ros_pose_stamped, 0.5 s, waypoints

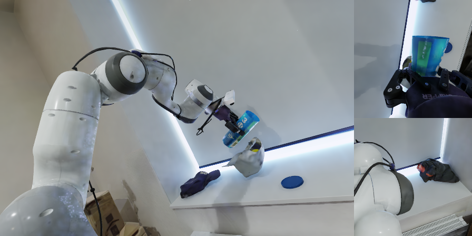R 766 79 240, 37 -17 -91, -87 -39 -28, 76. Camera 35 -463 410, 60 80 3, 72 -52 -45
pose: {position: {x: 0.7664, y: 0.0788, z: 0.2396}, orientation: {x: -0.808, y: 0.550, z: -0.208, w: 0.033}}
gripper: {position: 0.0757}

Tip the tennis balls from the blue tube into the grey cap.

pose: {position: {x: 0.7447, y: 0.0117, z: 0.2407}, orientation: {x: -0.809, y: 0.509, z: -0.294, w: -0.032}}
gripper: {position: 0.0360}
